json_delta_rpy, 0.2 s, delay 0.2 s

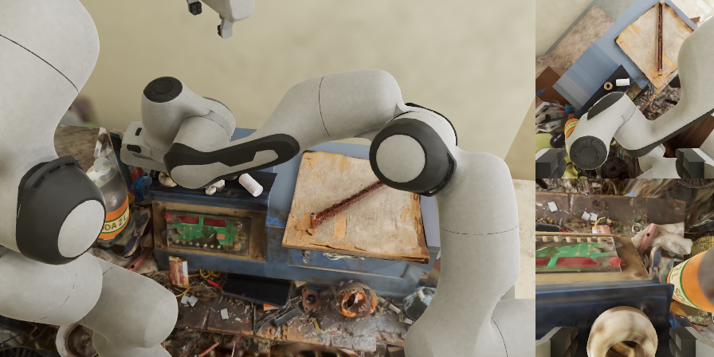R 353 309 299, 15 15 -98, 1 99 16, 65. L 313 168 717, 0 0 -100, -73 -68 0, 78. Camera -385 -14 1090, 69 9 -72, 13 -99 0

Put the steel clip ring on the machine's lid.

{"right": {"position": {"x": -0.3, "y": 0.1, "z": 0.1}, "grip": 0.82}, "left": {"grip": 1.00}}
